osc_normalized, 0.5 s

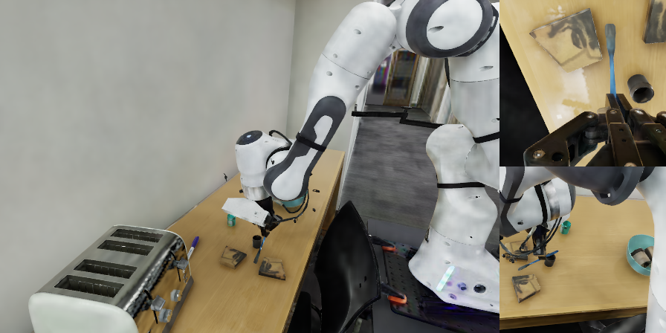R 485 42 105, -7 -25 -97, 98 -18 -3, 7. Camera 240 706 607, 39 -85 -37, -90 -43 2

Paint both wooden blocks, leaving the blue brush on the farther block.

[-0.007, -0.003, 0.000, -0.003, -0.001, 0.000, 0.99]
